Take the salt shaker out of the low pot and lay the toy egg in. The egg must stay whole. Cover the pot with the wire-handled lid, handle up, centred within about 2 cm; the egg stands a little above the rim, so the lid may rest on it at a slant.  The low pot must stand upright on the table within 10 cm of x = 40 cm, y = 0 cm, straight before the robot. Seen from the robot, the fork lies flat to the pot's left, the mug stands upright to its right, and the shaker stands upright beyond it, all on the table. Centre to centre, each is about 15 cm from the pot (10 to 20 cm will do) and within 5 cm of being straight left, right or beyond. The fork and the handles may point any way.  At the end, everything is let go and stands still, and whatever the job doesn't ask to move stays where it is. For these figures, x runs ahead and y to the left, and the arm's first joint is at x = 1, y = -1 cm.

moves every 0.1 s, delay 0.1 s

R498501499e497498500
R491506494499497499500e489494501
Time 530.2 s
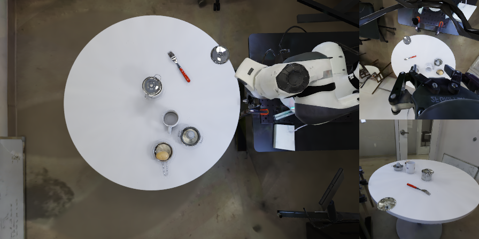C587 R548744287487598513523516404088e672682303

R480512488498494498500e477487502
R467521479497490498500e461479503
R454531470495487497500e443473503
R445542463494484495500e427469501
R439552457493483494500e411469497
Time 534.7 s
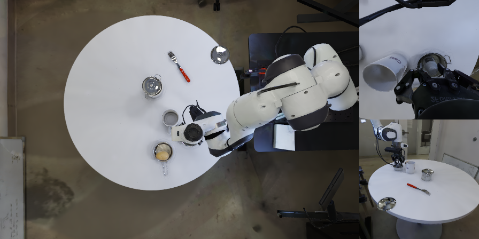C587 R507848247500600501574501433049e575696275

R500501498499500500460
R500501500499500500462
R500501501499500500462
R500501501500500500462
hold
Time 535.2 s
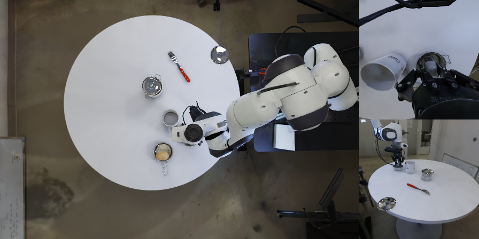C587 R507848247500600500574500433038e576696275

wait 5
R501488501
R501475501
R500460502
R501447503500501500490
R503438508500502499490
R505435514501504499490
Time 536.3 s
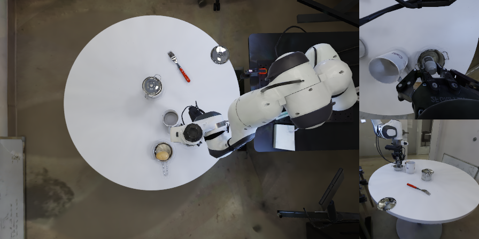C587 R504840246498600499574501432038e579692277

R506439525501507498490
R507445532501509498490
R506457541501513498490
R505467546501515498490
R504477548501517498490
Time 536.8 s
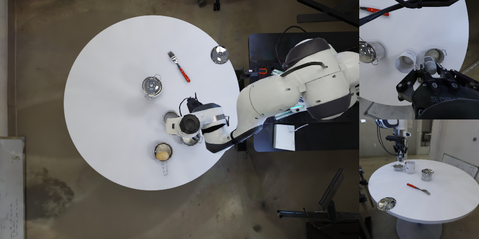C587 R500824256498600499567501426038e586685283

R503483548500518498490
R502486547500519498490
R502487546500519498490
R501489544499519498490
R501490543499519498490
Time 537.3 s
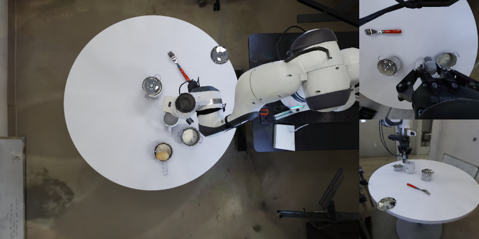C587 R496823275498600501551502414038e586683288

R500499539499518498490
R500508536499517498490
R500521528499514498490
R499533521500512499490
R497540512500509500490
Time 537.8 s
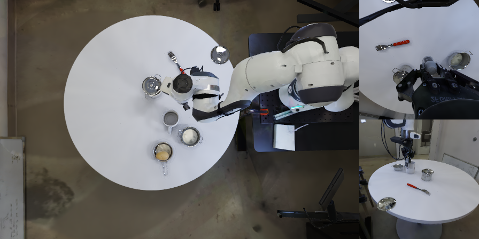C587 R496827290500600500535500406038e583686291

R496541506500506500490
R495532501500505500490
R494526498500503500490
R493520497
R493516496
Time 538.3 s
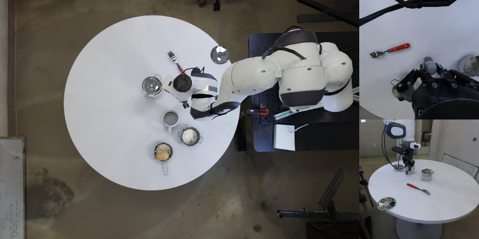C587 R496842292500600501531501405038e575692290

R494513496
R495509497
R495507497
R495505497
R495505497
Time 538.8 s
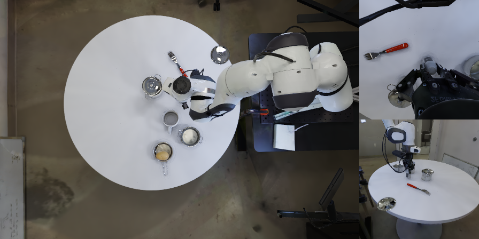C587 R496847292500600501531501405038e571696289

R495505497
R496505497
R496502498
R496501498
R496501498
R496501497
R496501497
R497501498
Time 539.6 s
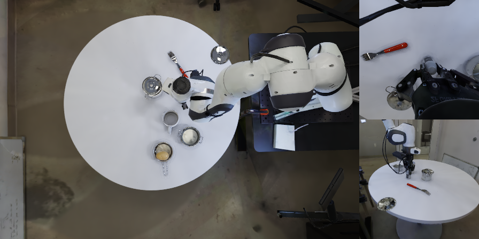C587 R495849292500600501530501405038e570697289

R498501498
hold
hold
hold
hold
R501500500500500500522
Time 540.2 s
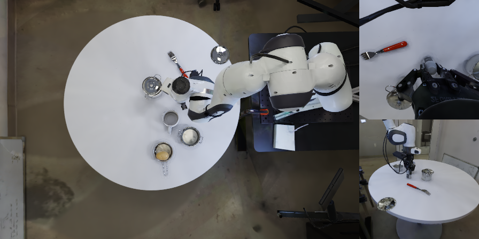C587 R494849291500600500530501405038e569697289

R501499500500500500522
R501499500500500500522
R500497500500500500514
R499482501500500501505
R498468502
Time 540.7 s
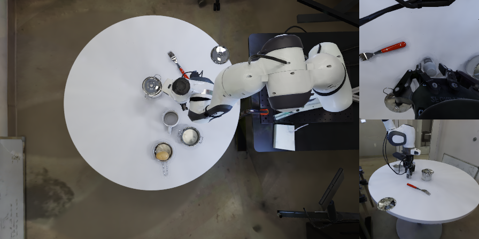C587 R495850291500600500530500405060e570697289

R500454500
R503443499500501500500
R512444488500503499476
R519449477501506498476
R526464466501508498480
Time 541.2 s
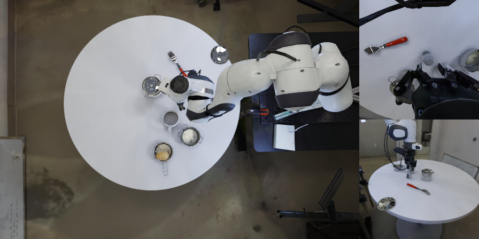C587 R491839288498600498529499404047e574693288

R531476461502510498490
R532484460502511498500
R531487462502511498500
R528487464502512498500
R526486466502512499500
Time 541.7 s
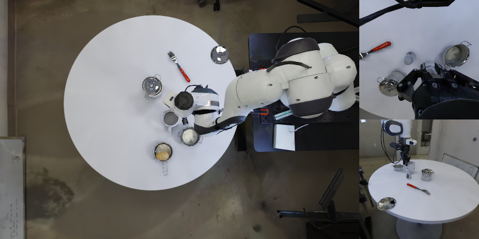C587 R498837270499600498519498402036e579690282

R521485478502509500500
R519486481502508500500
R518486485502508500500
R517486486502508500500
R516487489502507501500
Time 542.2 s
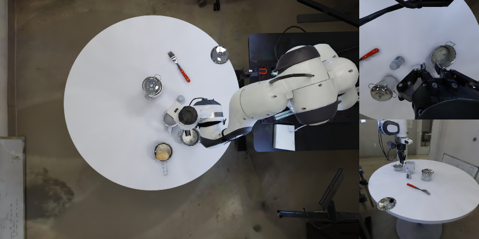C587 R502837258500600498511498401036e581690278

R514491494502506501500
R512494499502505501500
R511497502502504500500
R509498503502504500500
R508500502502504501500
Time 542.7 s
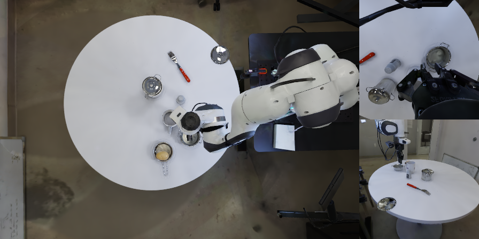C587 R504838255500600499508499400036e581690276

R508501501502504501500
R508502499502503501500
R508500500501503501500
R507497501501503501500
R506494502501503500500
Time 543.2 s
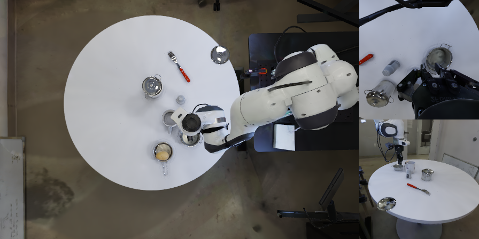C587 R504841255500600500507500400036e580691275

R506492502501503500500
R506491501501503500500
R506491501501503500500
R506491502
R505492502
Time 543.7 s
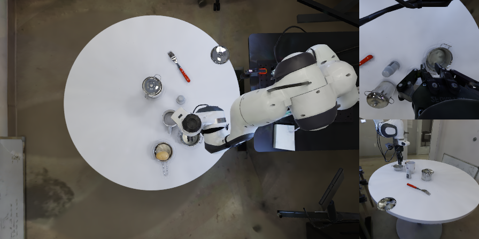C587 R505841254500600500505500400036e580691275

R505492503
R504494503
R503496503
R502498502
hold
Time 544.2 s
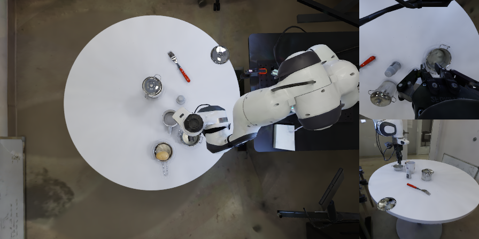C587 R506839255499600500504500400036e582690275

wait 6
R498501500
R498501500
R498501500
R499510500
R499519500
R499527500
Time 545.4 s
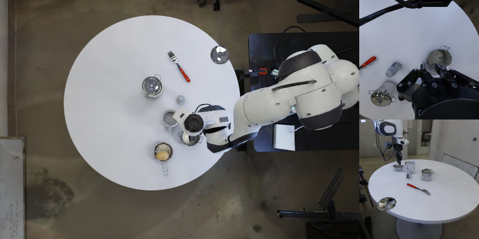C587 R506839255500600501504501400036e581690275

R498532500
R495532498
R493530498
R492525497498501502500
R492521496498501502500
